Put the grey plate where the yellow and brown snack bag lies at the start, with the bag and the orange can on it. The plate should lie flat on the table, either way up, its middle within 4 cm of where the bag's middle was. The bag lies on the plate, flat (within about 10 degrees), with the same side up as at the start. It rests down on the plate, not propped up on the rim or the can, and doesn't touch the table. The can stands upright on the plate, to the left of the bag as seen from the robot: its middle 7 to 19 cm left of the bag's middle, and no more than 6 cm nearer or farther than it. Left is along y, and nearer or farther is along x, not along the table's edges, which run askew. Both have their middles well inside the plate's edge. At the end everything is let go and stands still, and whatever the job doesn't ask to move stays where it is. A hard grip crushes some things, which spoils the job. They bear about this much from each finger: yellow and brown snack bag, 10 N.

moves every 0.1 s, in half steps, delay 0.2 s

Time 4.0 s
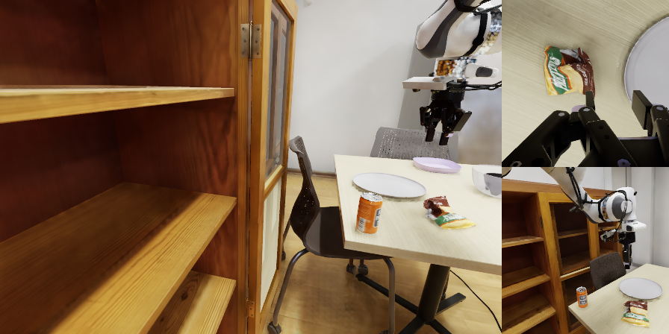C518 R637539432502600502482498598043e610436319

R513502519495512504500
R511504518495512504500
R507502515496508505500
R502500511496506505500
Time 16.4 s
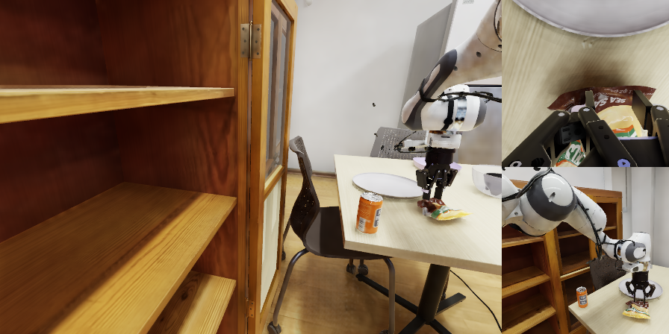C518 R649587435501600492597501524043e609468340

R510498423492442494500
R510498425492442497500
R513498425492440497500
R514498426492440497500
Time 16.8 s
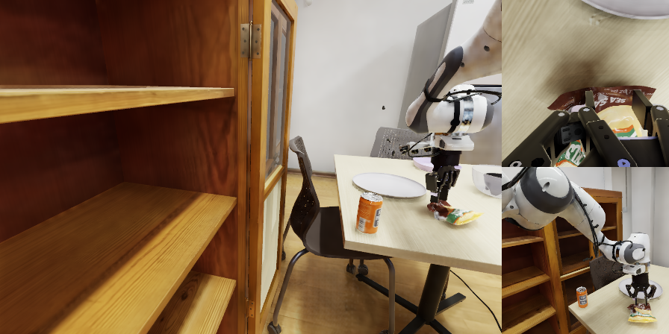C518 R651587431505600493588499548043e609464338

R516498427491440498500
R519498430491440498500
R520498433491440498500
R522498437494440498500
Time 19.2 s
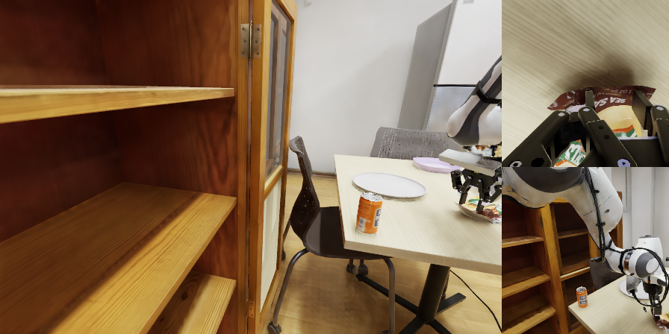C518 R669587422510599506466497594043e625454330

R497496470495492496500
R497496470495492496500
R497496470495492496500
R497496470495492496500
R495496469495492496500
R497496470495492496500
R497496470495492496500
R495496469494492498500
R502496474495474496500
R509496477495458496500
R516496482495446496500
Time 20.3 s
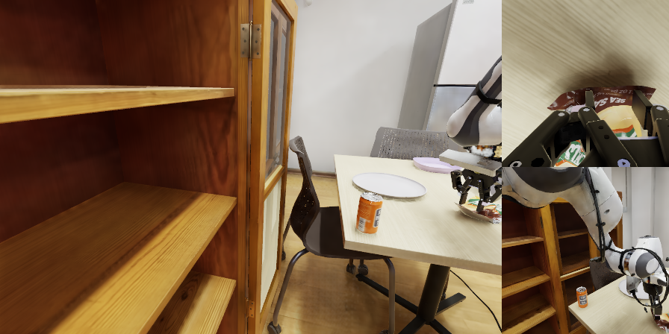C518 R669587422510599507463498593043e626454330

R519496487495440496500
R520496490495438496500
R520496497495438496500
R519496504495436496500
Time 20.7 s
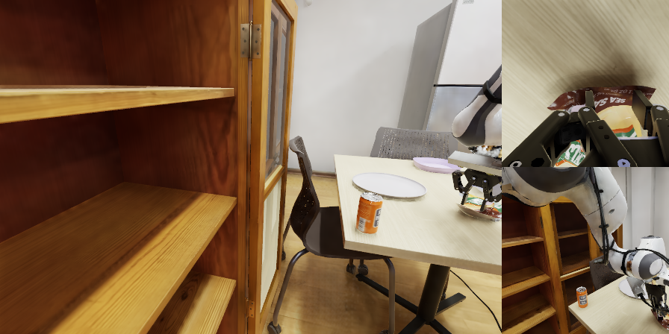C518 R671587422508599509441498581043e629455329

R517496510498436496500
R515498513496436495500
R514498515496436495500
R510498517496434495500
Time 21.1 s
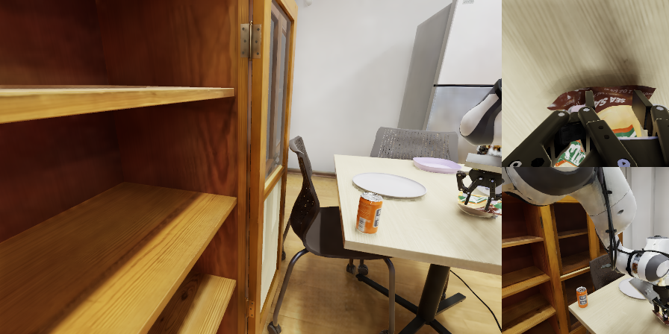C518 R674587424506599512421497561043e634456327

R508496516495434496500
R505496516494434495500
R503496517492434497500
R500496517494434495500
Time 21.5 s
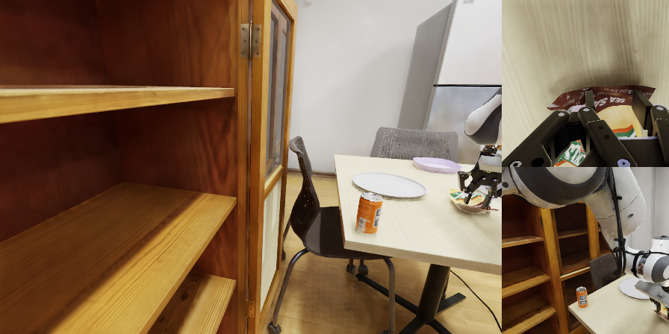C518 R676587428503599515407497536043e639459326

R497496520494434495500
R496496519494434495500
R493496520492434494500
R490496520492434494500
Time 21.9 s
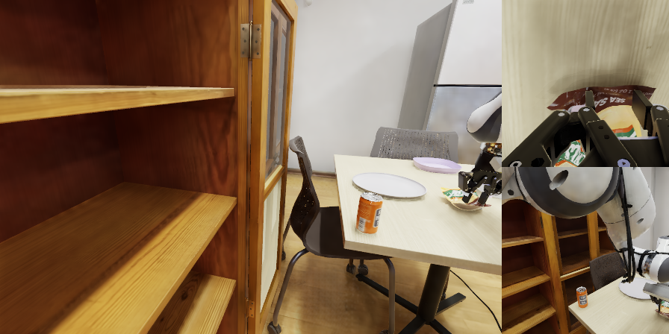C518 R677587431499599515400498508043e643463326

R490496520492434494500
R487496521494434495500
R485496521494434495500
R483496520495434494500
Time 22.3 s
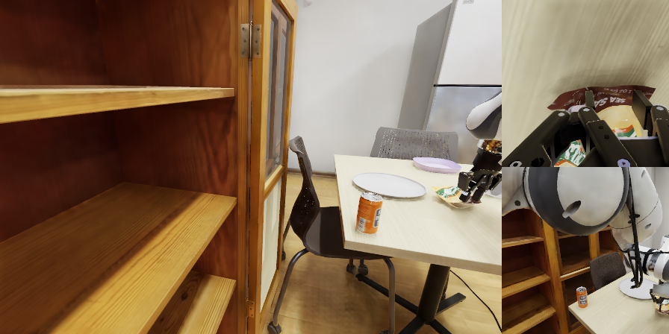C518 R677587435495599515402498480043e645467327

R481496519495434494500
R479496519495432494500
R477496518493432492500
R472496521492440494500
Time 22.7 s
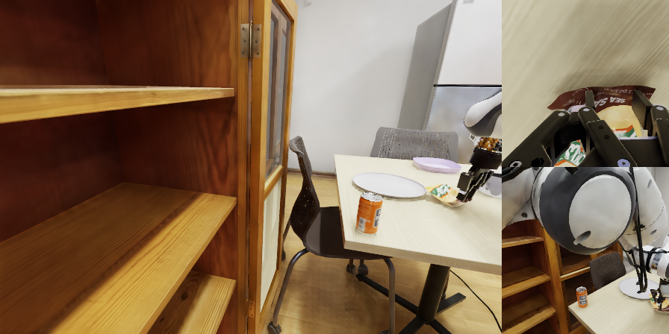C518 R676587439492599514412499453043e647472328

R469496522492448494500
R470496520495460494500
R471496519493470492500
R472494514493478492500
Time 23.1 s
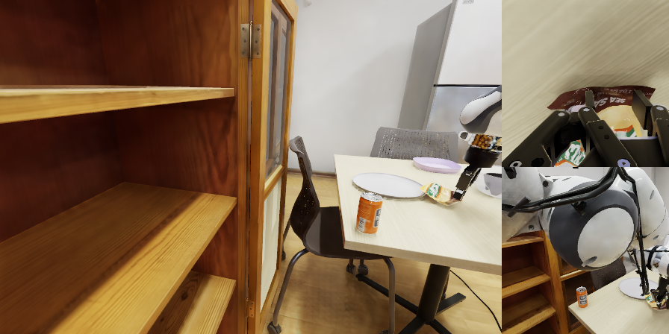C518 R673587442489599512424499435043e647476329

R471494513493482492500
R471494513493484492500
R470494510492484491500
R471494509492486491500
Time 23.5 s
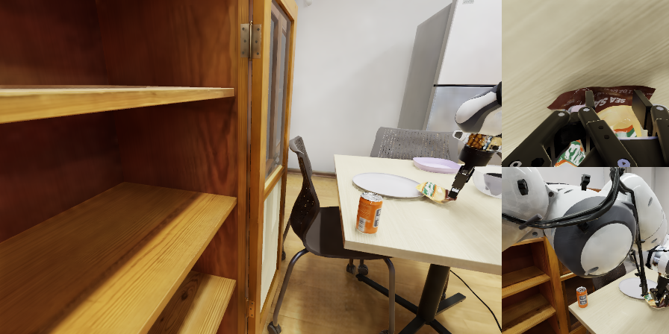C518 R671588445488599512427499432043e646479331

R475494507492486491500
R479494502493486492500
R484494498493488492500
R485494497493488492500
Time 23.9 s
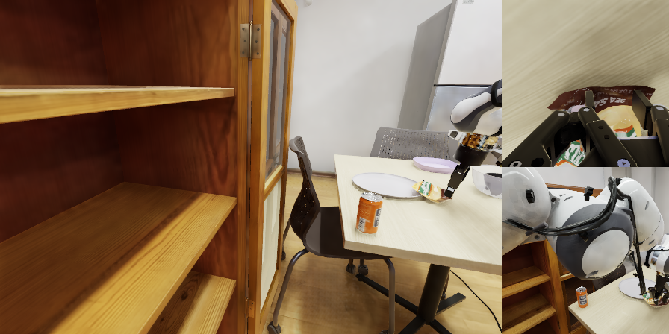C518 R669588446488599512428499431043e645480332

R486494495492488491500
R486494495492488491500
R486494495493490492500
R490496497495492494500
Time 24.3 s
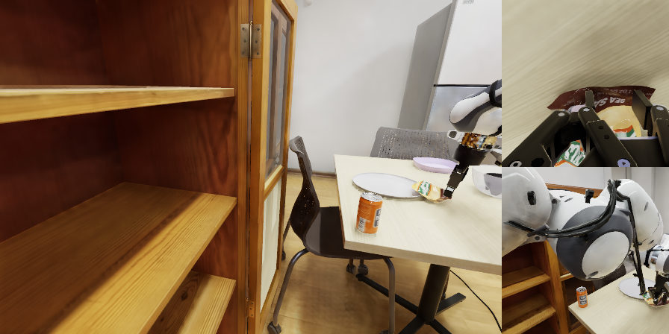C518 R669587446489599510429499430043e644481332

R498496496498496496500
R504496495
R505496496
R505494496
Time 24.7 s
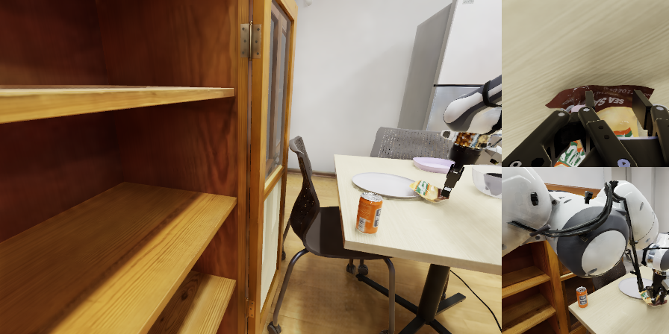C518 R667588446491599508431499427043e643481333

R505494496
R502494497
R502494497
R500494497
R500494497
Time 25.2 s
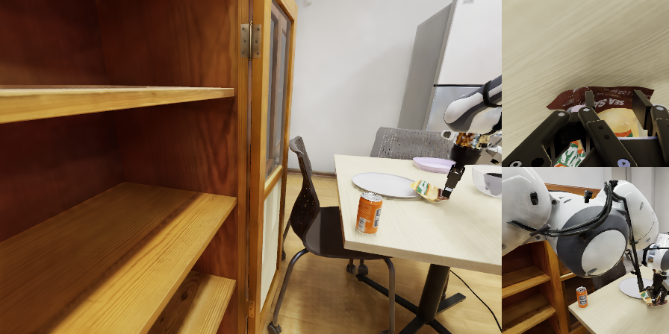C518 R668588446491599508431500427043e643481333

R497496498
R497496498
R497498498
R497498498
hold
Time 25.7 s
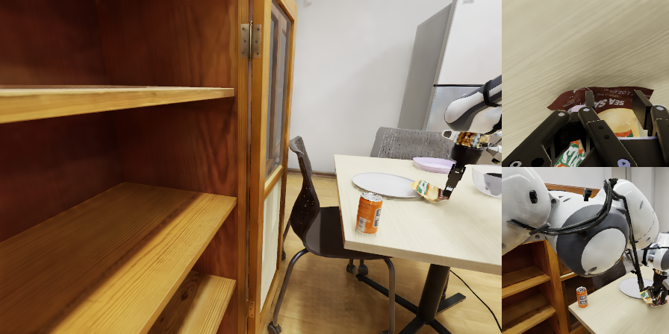C518 R668587446491599508432500427043e643480333

hold
hold
hold
R499500504
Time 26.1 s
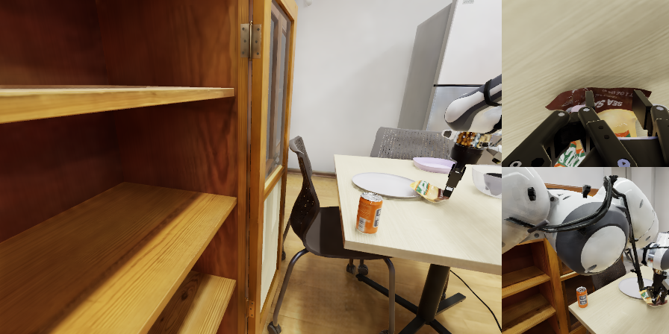C518 R668587445491599507432499427043e643480333

R498500506
R498500506
R498486506
R499472504
R514476488507504508500
R529484471512508514500
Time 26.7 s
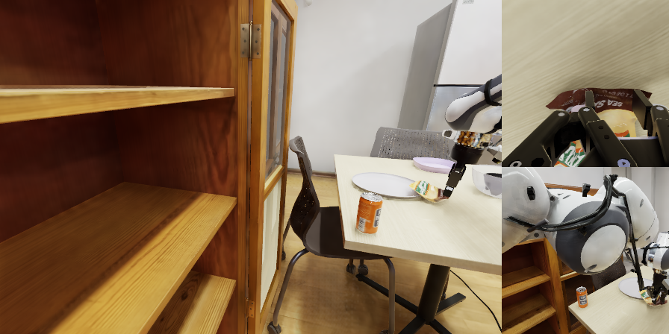C518 R668586446491599508431500427043e644479332

R538508458517508517507
R540526452519506521507
R522546464519502521506
R501558481520498520500
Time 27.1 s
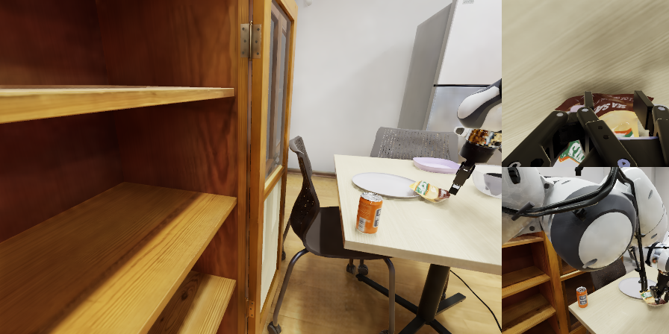C518 R674585442485598516427500431051e648476328

R478546509515498513500
R463534530511496508500
R458512544508496506500
R460494548505496504500
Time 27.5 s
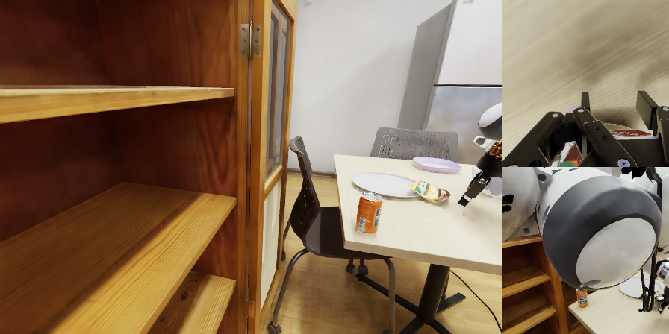C518 R675592438478595522427499432051e654476324

R469486549
R474482548
R477482545
R476484542
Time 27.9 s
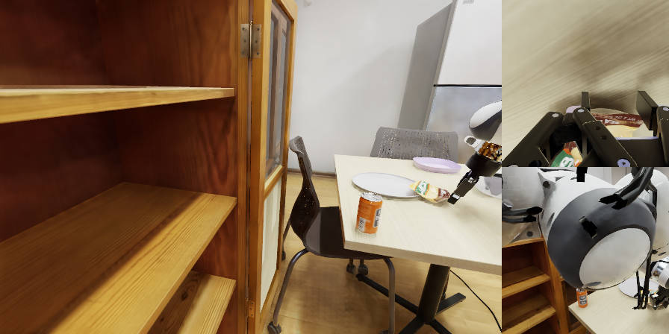C518 R669590443477594524428500430051e653477325

R472488541500502503500
R468492544
R467498545501502506500
R464504548502502507500
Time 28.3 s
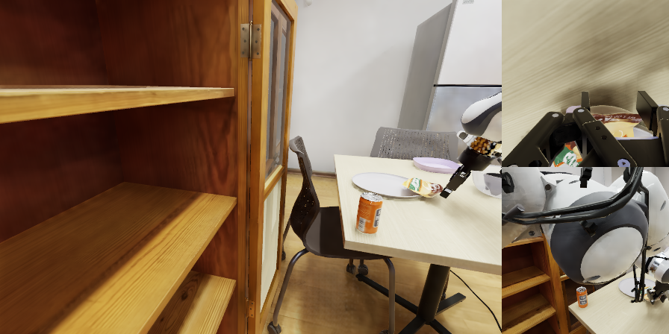C518 R665587448477594526428502430051e650477327

R465510551503502510500
R467516552503502510500
R468520551503502510500
R472522549503502510500
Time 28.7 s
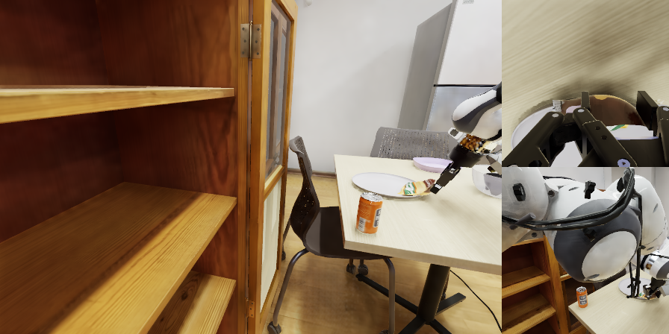C518 R659586453475593528428502430051e648479329

R475520544504502508500
R485518534502502507500
R487514531501500506500
R490514530
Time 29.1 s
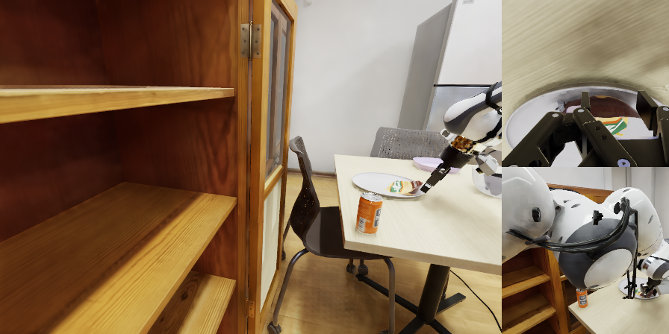C518 R655588457473591530428501431051e646483331

R489512529501500506500
R486514529502500507500
R487516528502500507500
R489516525
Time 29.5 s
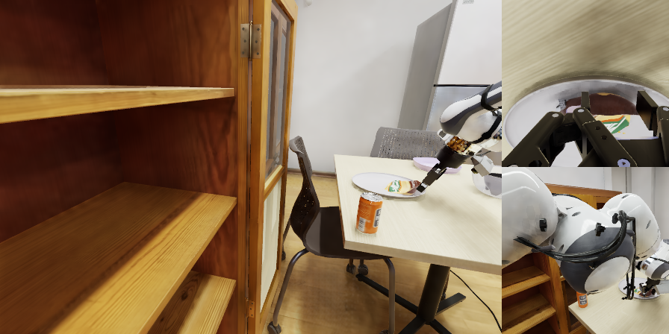C518 R654588460472591531428501431051e645485332

R495514521
R497512518
R497510515
R498510513
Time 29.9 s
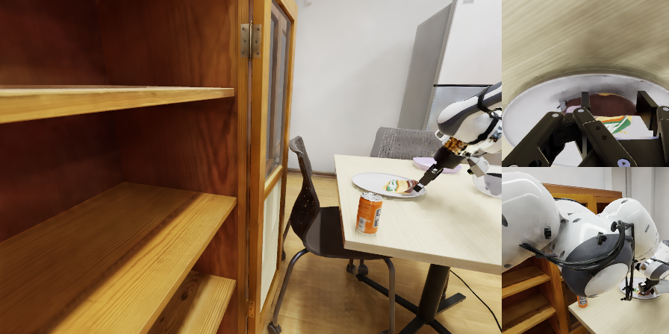C518 R652589461471590532428501431051e645487333

R499510512
R502506514
R511498515
R517490515
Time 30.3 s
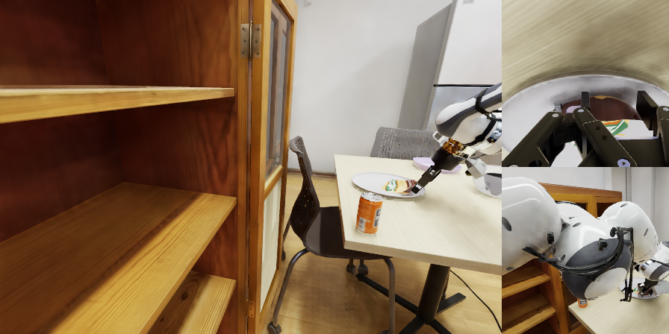C518 R650591461469590530428498430051e644489334

R517484510
R512486507
R506492502
hold
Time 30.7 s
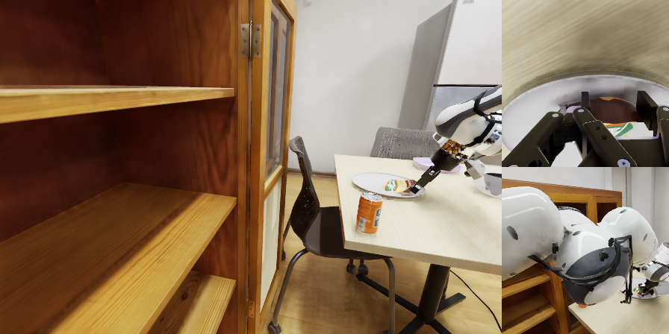C518 R652590463469590531428500431051e643491334

R497502498
R497502498
R497502498
R498502496
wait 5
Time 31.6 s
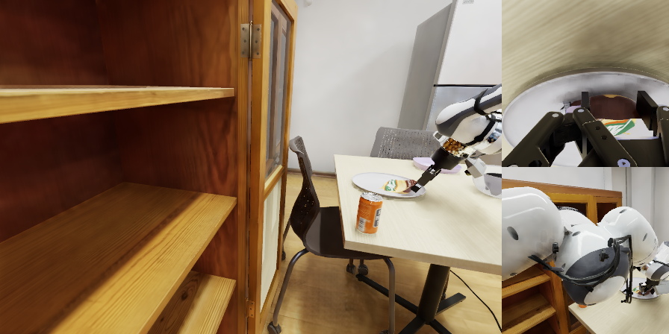C518 R652590463469590531428500431051e643492334

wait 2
R503496500
R503496500
R508464493
R512430487
R504412478499508502500
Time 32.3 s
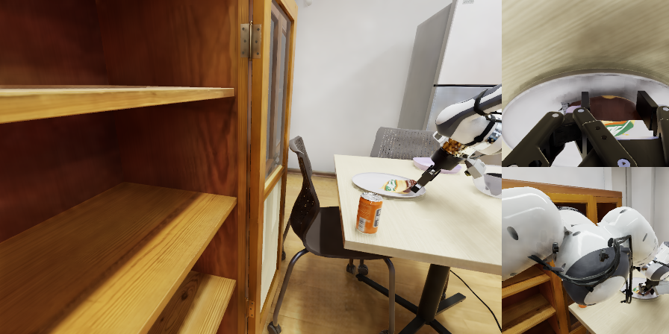C518 R652590463469590531428500431051e644490334

R491406471496514505500
R483430470493528510500
R477456471489540515500
R476476475490548517500
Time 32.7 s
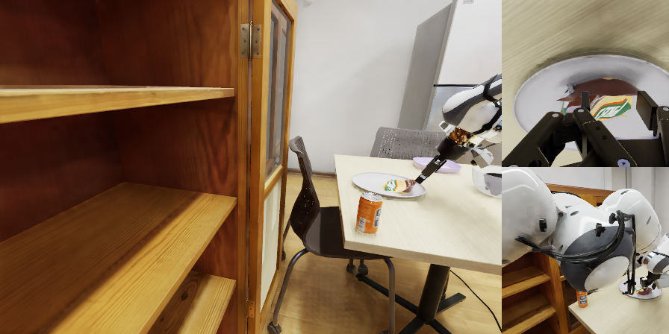C518 R653578462469589533425499434051e646482331

R478488476489552519500
R482492477487554518500
R484488478487554518500
R483486480488554516500
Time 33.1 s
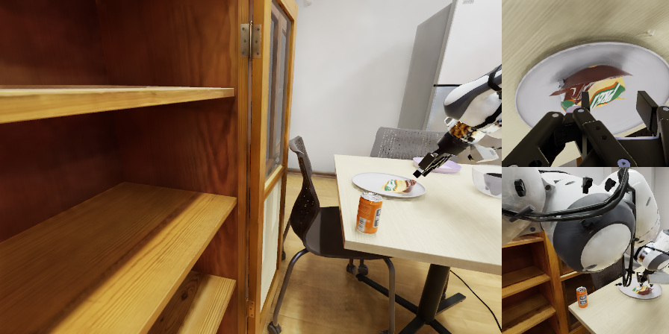C518 R650576460468588536412488454051e646474329

R481484481488554516500
R479484482488554516500
R476486482487554515500
R473486483487554515500
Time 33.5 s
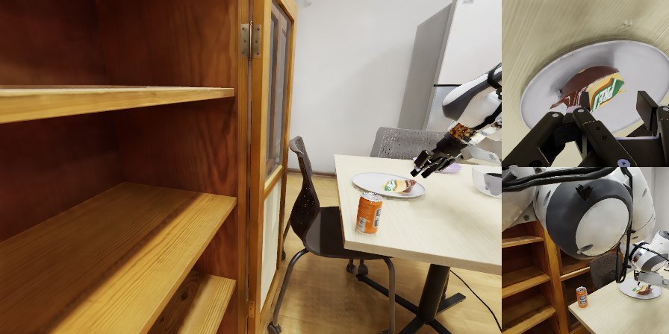C518 R647575458469586540405476478051e645469328

R473486483488556516500
R472486484488556516495
R473486483487554518495
R475486484487554518500
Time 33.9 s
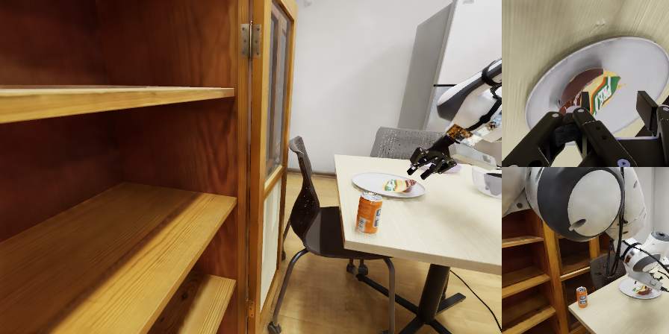C518 R644574456472586543406467505050e642465328

R475486484488554516500
R475486484488554516500
R472486484488554516500
R471484486488554516500
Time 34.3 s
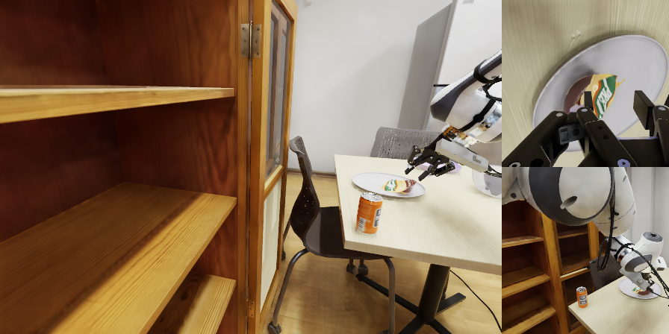C518 R640574455475586545414459531046e638460328

R471484486490554517500
R471484486490554517500
R471484486490554517500
R472486484489554519500
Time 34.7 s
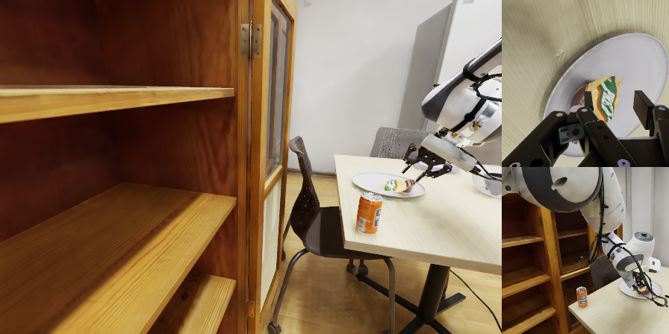C518 R637573453479586547429454554046e633456328

R471484486489554519500
R468484486489554519500
R468484486490554517500
R467486488491554518500
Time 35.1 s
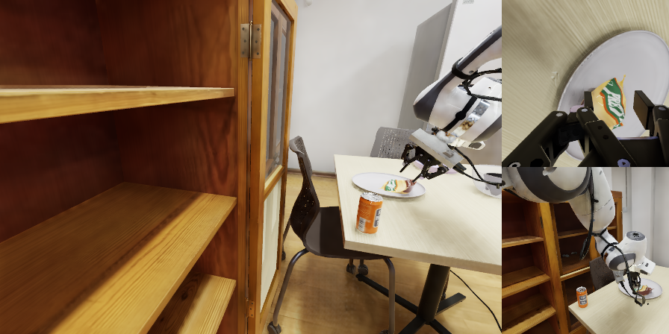C518 R634573451483587546451452572046e627453329

R467486488491554518500
R467486488491554518495
R468486486490554520495
R467486488490554520500
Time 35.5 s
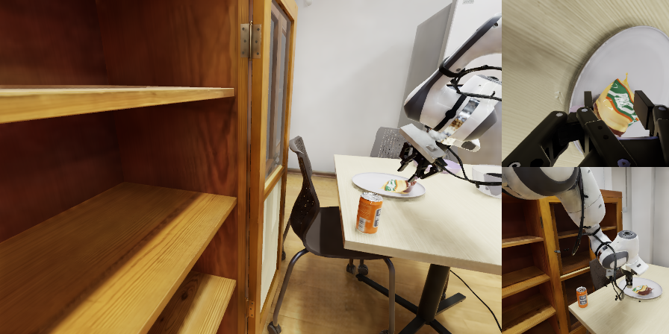C518 R630572449488588546476452585045e620451329

R465486487490554520500
R465488490491552518500
R465488490493546517500
R467490491492538514500
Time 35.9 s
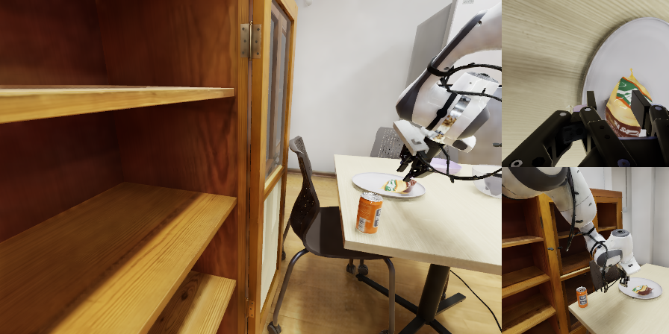C518 R627571448492589545504455589041e613449329

R470490490492538514500
R470490490493538517500
R468490489493536517500
R472492491493524512500
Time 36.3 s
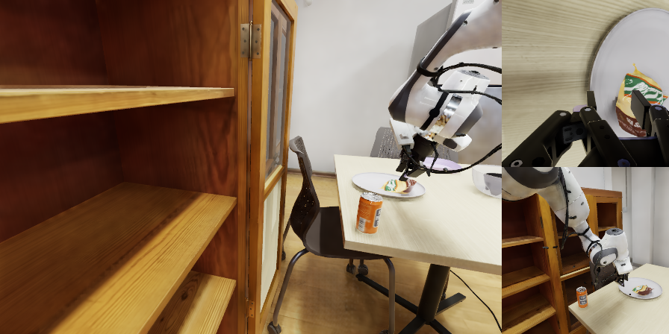C518 R625571447496590544524458588041e607448329

R473494493495512511500
R476494495496506509500
R479494495495504506500
R481494496495502506500
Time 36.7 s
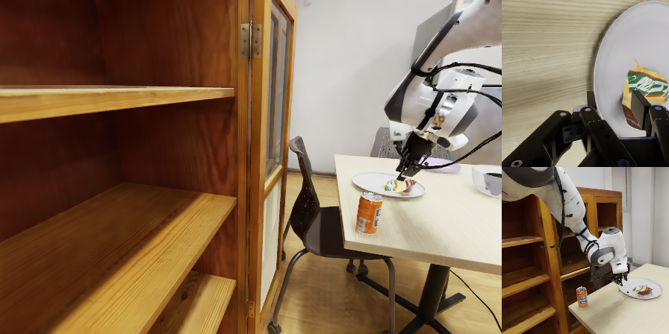C518 R624570446497590543533460586041e604447329

R478494496496502505500
R481494499
R486496499
R494498498
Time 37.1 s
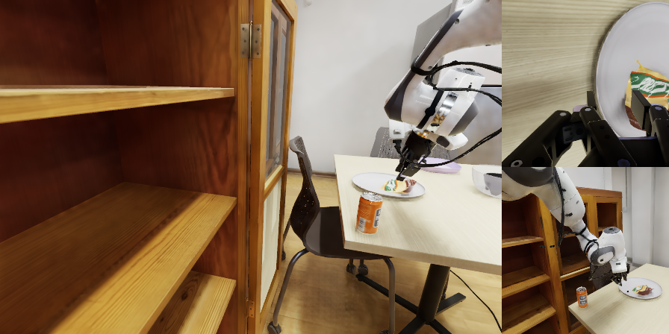C518 R622570446495591542535462586041e604447329

hold
R504502498
hold
hold
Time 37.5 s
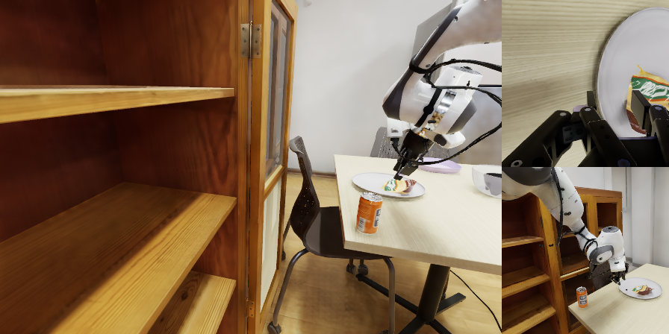C518 R621570446495591542535462586041e603446328

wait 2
R506526509
R510552517
R515578526500498500493
R520594534502498501493
R520580540503498500495
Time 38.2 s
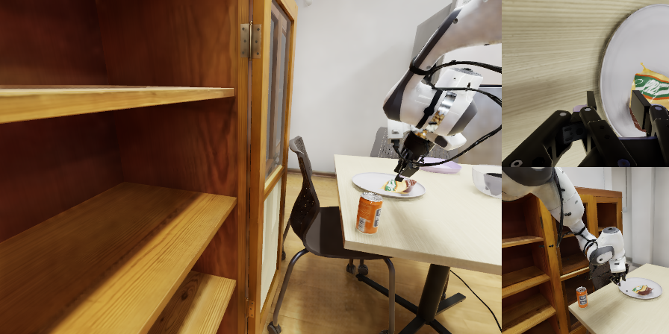C518 R622573445495591540536464586040e604448330

R518572546506498499500
R513560549508498499500
R507550548508498499500
R506546546508498499495
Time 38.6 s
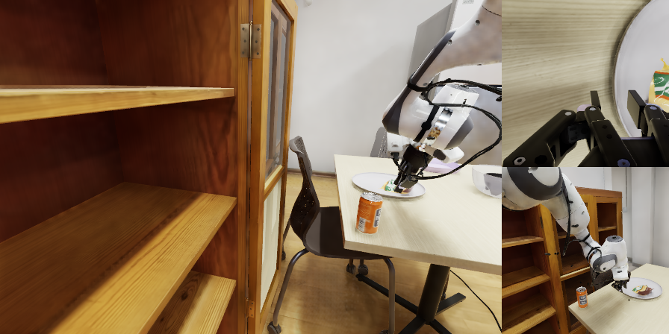C518 R624583446494592538536466587034e605454334

R506542542508498499495
R508538540508500499495
R509536539508500499500
R508532536508500499500
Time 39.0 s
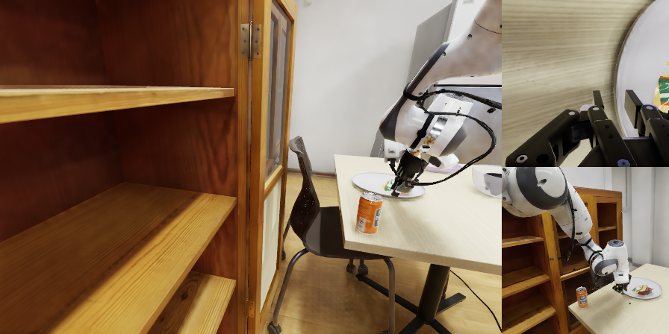C518 R623587448494592539536466587029e606459336

R507530535507500498491
R506532532507500498491
R507530530507500498493
R507526528507500498500
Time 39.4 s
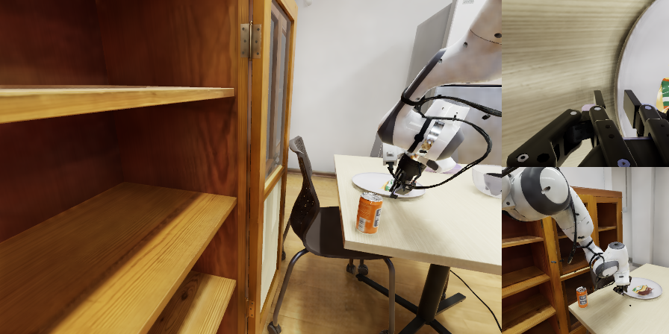C518 R623590450494592539536466587020e606461338

R507522525507500498500
R507518525508500499500
R507516525508500499500
R507514525508500499500
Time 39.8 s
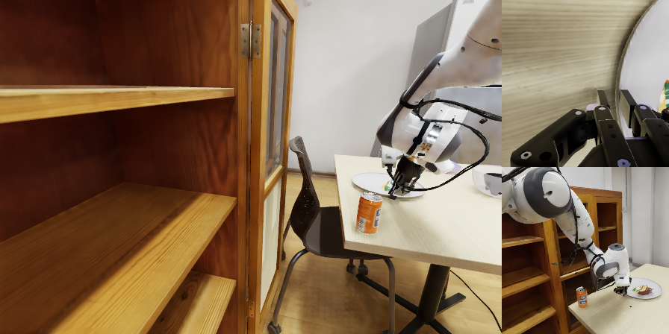C518 R624591450494592539536466587020e606463338

R506514519507498498500
R505512514
R501506508
R499500504
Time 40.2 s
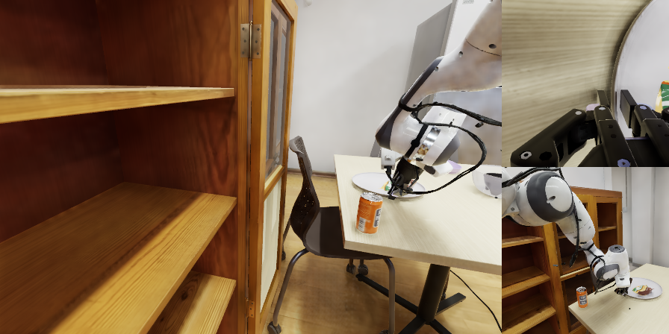C518 R624593453495591541535463586020e607465339

R499496502
R498496499
R500496497
R499498494
